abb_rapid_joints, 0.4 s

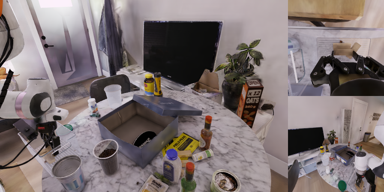R joints 24 26 16 -148 -7 165 42, 266 277 35, -19 -1 -98, -5 100 0, 75. Camera 160 -420 578, 66 59 -47, 64 -77 -7
MoveAbsJ [23.8,26.0,15.7,-148.0,-6.8,165.5,41.8], vmax, fine, tool0;
g_MoveTo 75.0;

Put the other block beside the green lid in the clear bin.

MoveAbsJ [24.4,26.0,15.3,-148.0,-7.8,166.3,43.1], vmax, fine, tool0;
g_MoveTo 88.0;
